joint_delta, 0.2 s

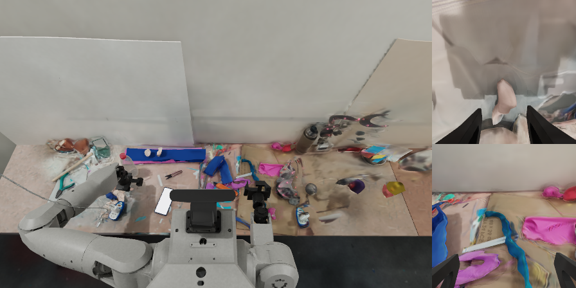R joints 30 -3 -3 126 -5 -26 -1, 452 -246 151, 94 -1 -35, -1 -100 -1, 89. L joints 56 73 -90 -91 -2 16 56, 466 478 33, -1 0 -100, -100 4 1, 43. Camera -93 -32 1436, 52 0 -85, 2 -100 1

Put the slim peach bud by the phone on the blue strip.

L494492497509501499490499
